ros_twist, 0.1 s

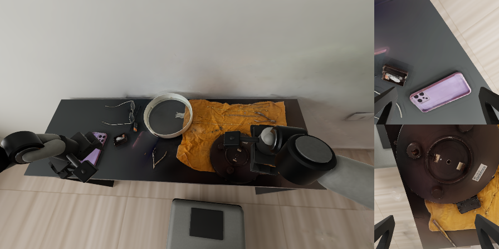R 387 -120 145, -1 0 -100, 100 -8 -1, 89. L 330 416 144, 0 -1 -100, -82 57 0, 89. Base. Camera 237 45 631, 44 11 -89, 10 -99 -7

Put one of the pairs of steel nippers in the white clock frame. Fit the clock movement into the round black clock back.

right_twist: {linear: {x: 0.000, y: 0.000, z: 0.000}, angular: {x: 0.00, y: 0.00, z: 0.00}}
right_gripper: {position: 0.089}
left_twist: {linear: {x: 0.000, y: 0.000, z: 0.000}, angular: {x: 0.00, y: 0.00, z: 0.00}}
left_gripper: {position: 0.089}
cmd_vel: {linear: {x: 0.048, y: 0.001}, angular: {z: 0.00}}
